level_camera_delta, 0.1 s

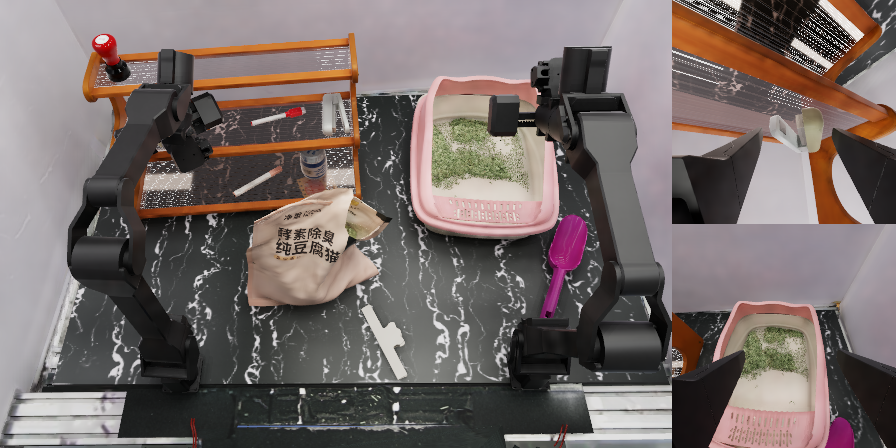R 304 659 622, 2 62 78, 100 0 -2, 86. L -356 760 686, -38 77 51, -84 -5 -55, 62. Camera 951, -4 85 53, 100 4 0

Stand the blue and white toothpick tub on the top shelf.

R500500500500500500500 L501500495500501500501
